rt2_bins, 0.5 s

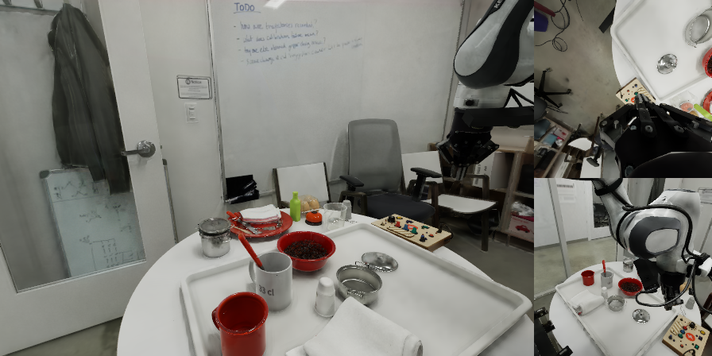R 507 -262 257, 11 -10 -99, 64 77 -1, 0. Camera 225 436 415, 85 -46 -25, -48 -88 -3

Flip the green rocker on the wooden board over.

0 151 100 97 135 122 96 255
